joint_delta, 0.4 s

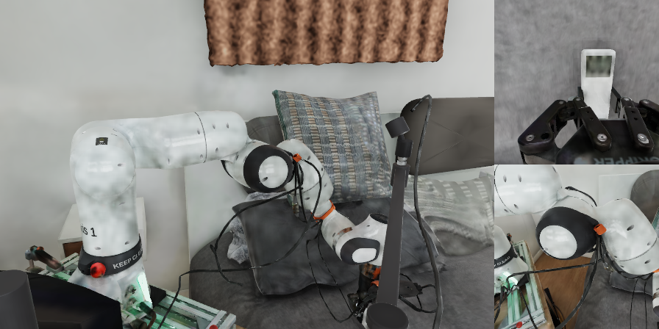R joints -39 85 -7 -59 14 144 -90, 495 -481 22, -1 1 -100, -64 76 1, 42. Camera -457 -546 830, 84 43 -33, 45 -89 0

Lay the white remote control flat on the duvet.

R498530500537497495504460
